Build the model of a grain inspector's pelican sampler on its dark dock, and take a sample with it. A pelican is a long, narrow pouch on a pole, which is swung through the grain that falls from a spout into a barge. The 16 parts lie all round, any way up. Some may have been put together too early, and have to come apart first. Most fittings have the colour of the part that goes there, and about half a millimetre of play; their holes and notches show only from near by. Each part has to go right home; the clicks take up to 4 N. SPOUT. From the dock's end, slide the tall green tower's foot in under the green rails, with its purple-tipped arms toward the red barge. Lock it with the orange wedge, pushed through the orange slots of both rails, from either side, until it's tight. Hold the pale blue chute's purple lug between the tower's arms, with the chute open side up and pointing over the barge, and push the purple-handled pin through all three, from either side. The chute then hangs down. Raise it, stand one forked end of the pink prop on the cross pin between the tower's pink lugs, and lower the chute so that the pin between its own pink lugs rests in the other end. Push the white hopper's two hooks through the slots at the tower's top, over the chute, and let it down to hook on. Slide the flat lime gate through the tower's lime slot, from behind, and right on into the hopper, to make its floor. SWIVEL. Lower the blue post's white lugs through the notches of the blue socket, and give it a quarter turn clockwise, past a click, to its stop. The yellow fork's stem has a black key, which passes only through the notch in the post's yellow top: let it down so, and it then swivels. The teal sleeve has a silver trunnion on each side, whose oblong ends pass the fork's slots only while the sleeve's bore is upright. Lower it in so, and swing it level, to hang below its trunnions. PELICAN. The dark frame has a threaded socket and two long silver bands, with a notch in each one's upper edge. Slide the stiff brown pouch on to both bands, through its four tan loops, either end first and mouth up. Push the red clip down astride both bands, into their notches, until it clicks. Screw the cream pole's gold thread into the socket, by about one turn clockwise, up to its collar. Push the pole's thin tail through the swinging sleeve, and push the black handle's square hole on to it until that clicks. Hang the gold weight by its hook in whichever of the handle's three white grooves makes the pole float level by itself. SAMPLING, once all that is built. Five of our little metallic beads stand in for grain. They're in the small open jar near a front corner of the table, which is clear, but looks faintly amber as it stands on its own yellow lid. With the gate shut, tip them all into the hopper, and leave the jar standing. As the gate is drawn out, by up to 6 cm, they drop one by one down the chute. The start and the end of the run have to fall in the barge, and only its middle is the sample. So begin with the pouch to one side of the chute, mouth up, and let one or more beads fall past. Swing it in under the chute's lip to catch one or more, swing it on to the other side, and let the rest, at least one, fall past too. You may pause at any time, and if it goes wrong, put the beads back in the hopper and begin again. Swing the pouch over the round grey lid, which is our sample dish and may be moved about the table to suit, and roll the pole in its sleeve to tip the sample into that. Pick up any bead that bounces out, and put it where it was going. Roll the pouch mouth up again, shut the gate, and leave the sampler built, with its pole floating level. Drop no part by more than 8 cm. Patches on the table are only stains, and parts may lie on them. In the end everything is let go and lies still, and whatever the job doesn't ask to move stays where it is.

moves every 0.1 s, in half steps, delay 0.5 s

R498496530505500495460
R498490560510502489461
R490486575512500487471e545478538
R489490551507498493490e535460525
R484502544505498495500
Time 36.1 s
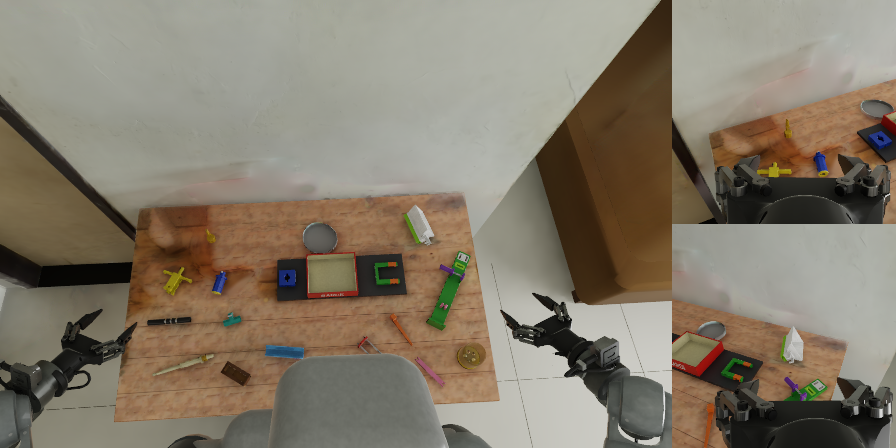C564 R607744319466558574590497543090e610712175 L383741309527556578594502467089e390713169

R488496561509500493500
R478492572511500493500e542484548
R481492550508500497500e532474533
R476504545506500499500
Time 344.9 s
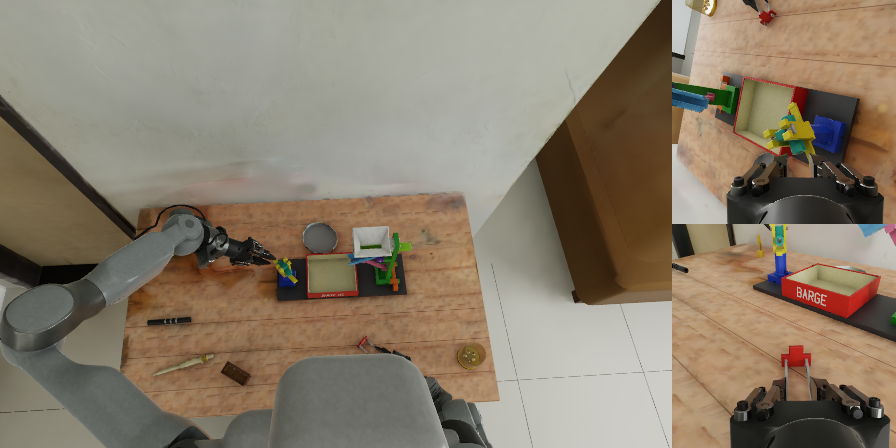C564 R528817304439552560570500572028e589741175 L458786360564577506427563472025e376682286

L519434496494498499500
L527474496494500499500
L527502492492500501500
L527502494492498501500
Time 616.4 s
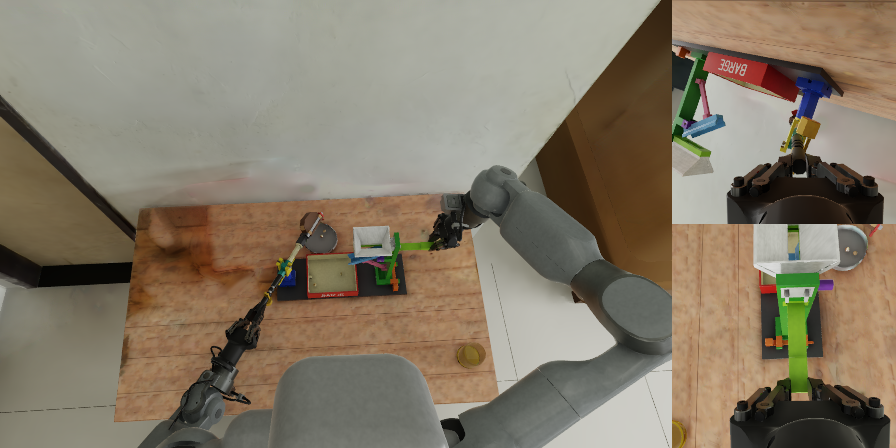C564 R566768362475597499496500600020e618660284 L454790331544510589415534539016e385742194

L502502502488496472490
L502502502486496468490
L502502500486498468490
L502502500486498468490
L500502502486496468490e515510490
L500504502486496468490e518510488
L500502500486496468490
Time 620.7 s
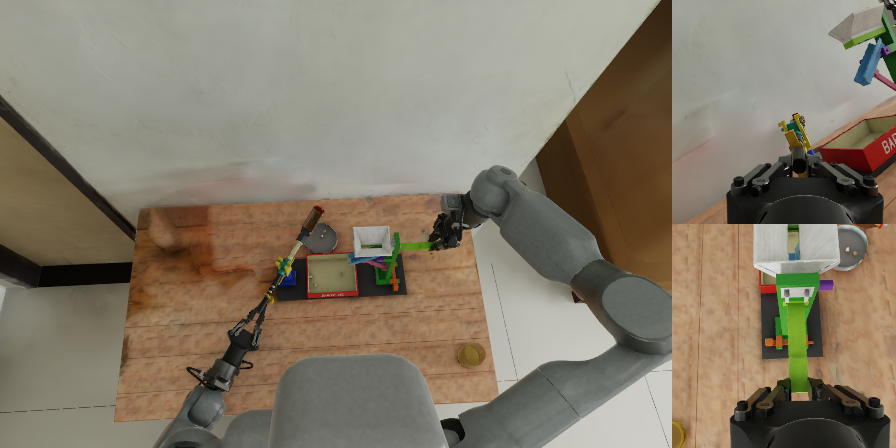C564 R566768362475597499496500600020e618660284 L454793332544498590583540461016e396750190

R462500499
R462500499
R462500499
R474500498
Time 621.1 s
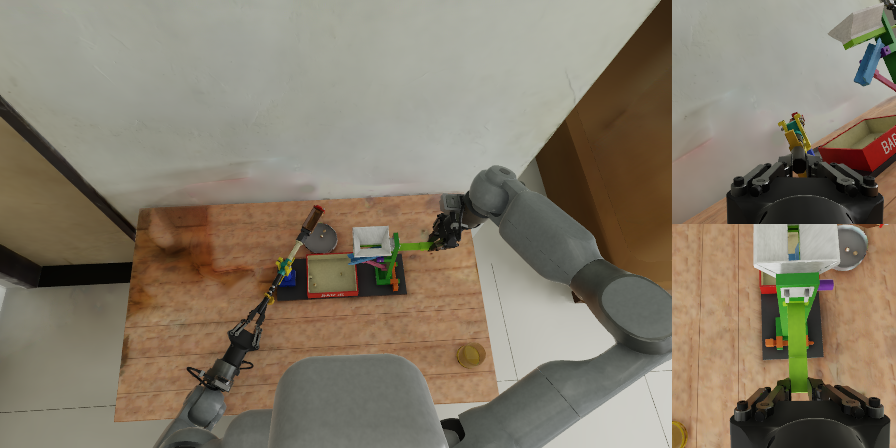C564 R565768362475597499496500600020e618660285 L454793331543498590583540461016e396750190

R480500499
R480500499
R478500499
R482500500
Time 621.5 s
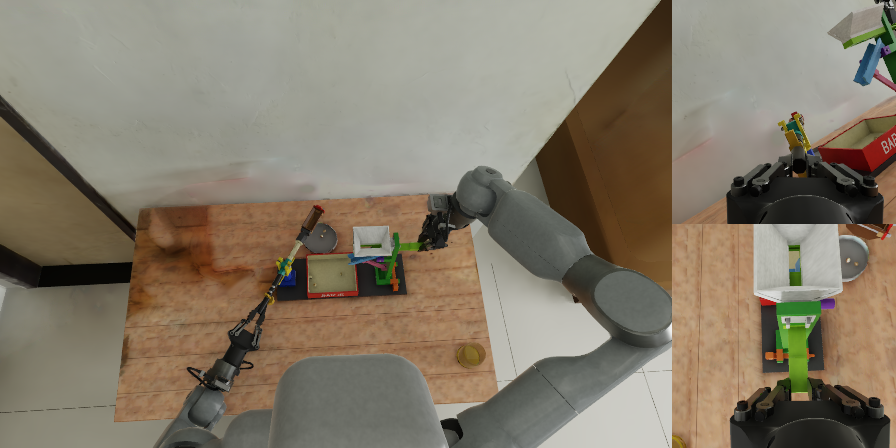C564 R558768362475597499496500600020e616659287 L455793331543498590583540461016e396750190

R486500500
R486500500
R486500500
R486500500
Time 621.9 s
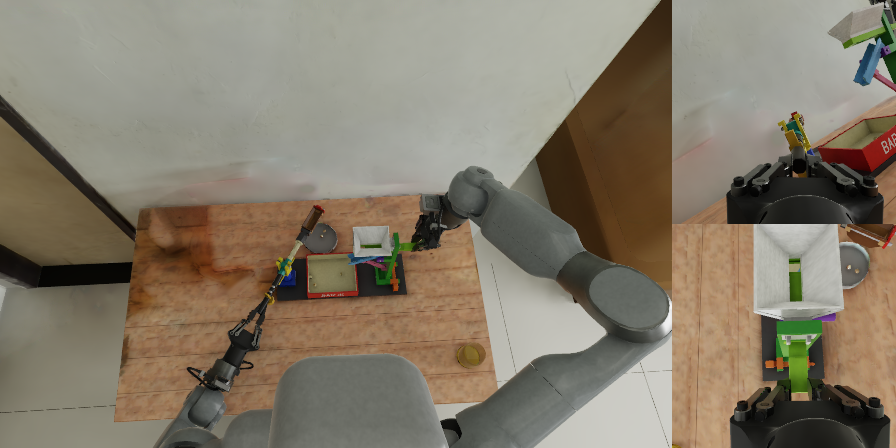C564 R554768362475597499496500600020e614658289 L455793331543498590583540461016e396750190

R488500500
R492500499
R494500499
R496500499
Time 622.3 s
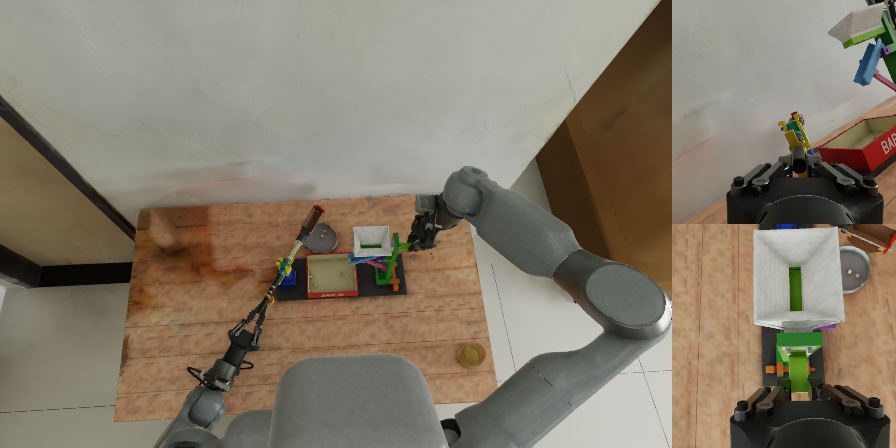C564 R551768362475597499496500600020e613658290 L455793331543498590583540461016e396750190

R496500499
R496500499
R496500499
R496500499
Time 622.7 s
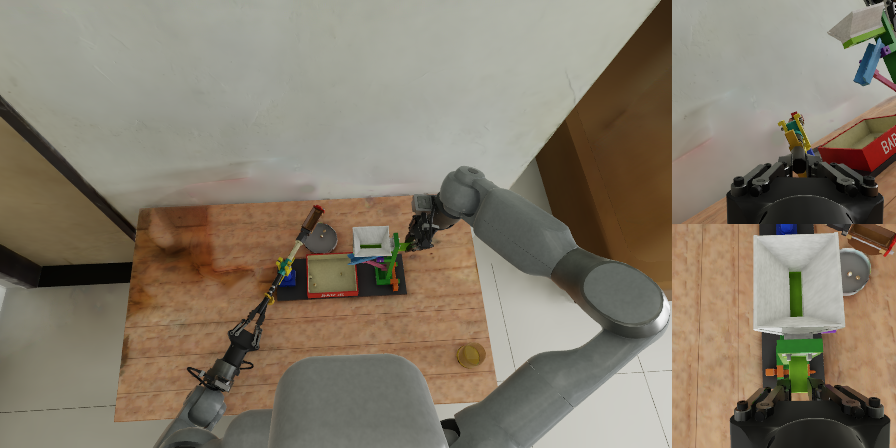C564 R550768362475597499496500600020e613658290 L455793331543498590583540461016e396750190

R496500499
R496500499
R496498499500500502514
R496498499500500502512
R496498499500500502510
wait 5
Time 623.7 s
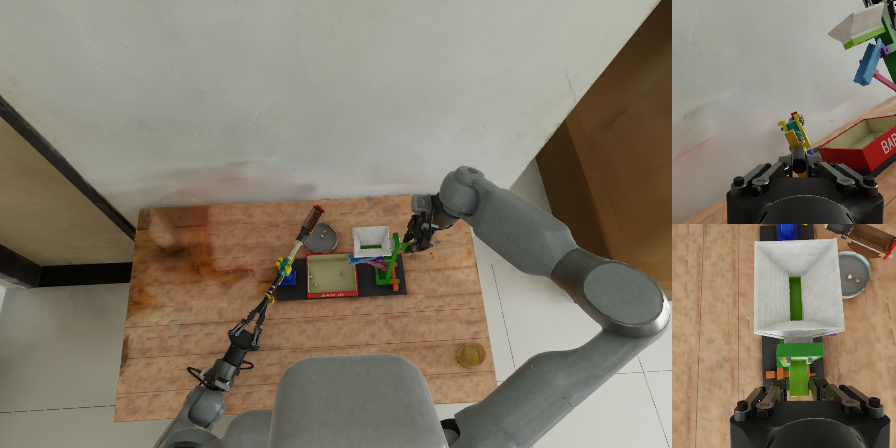C564 R549768361475597499496500600029e613658290 L455793331543498590583540461016e396750190

L498500498500500500524
L499500496500500500524
L498498498502500500520
L498496500502500500506
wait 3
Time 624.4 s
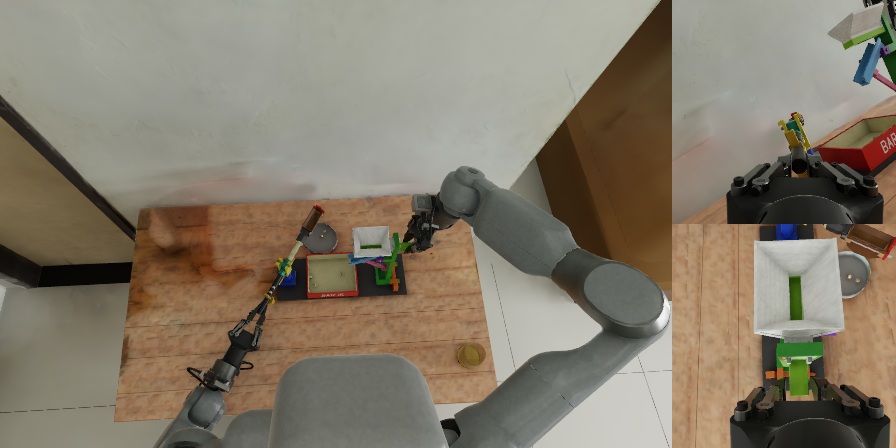C564 R549768361475597499496500600030e613658290 L455794331544499590583540460025e396750190

hold
hold
hold
hold
